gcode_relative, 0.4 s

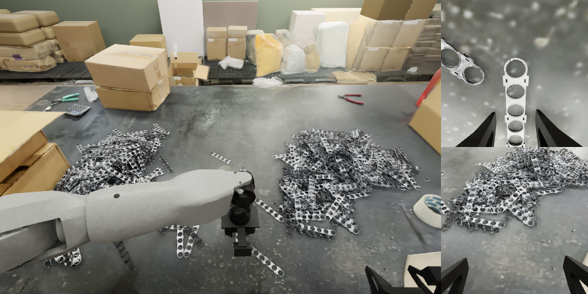R 344 -309 122, 93 -1 -37, -1 -100 2, 89. L 493 10 12, 0 -1 -100, -2 100 -1, 37. Base. Camera 155 59 637, 77 1 -64, 0 -100 -1

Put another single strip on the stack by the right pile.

T1 G91 G1 X0.0 Y0.0 Z0.0 A0.0 B0.0 C0.0 S89.0
T2 G91 G1 X0.1 Y1.5 Z2.1 A0.3 B0.0 C0.0 S28.7
